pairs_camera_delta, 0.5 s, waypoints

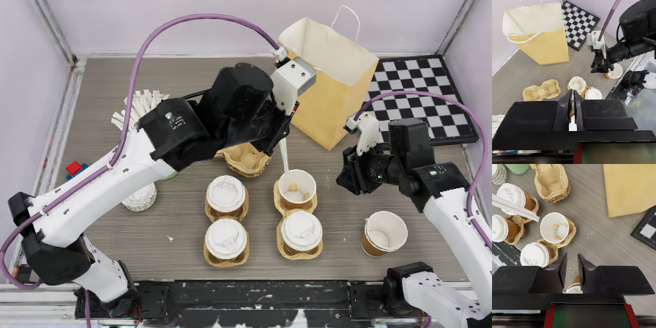R 216 27 885, -53 -11 84, 77 -47 43, 23. L 69 -63 717, 66 -22 72, 63 67 -39, 4. Camera 951, -1 -49 -87

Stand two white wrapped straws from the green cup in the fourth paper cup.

R: position x=+0 y=+0 z=+0 rotation rx=+0.0 ry=+0.2 rz=+0.2 grip=+1 | L: position x=+17 y=+4 z=+6 rotation rx=+0.3 ry=+0.9 rz=+0.6 grip=-1
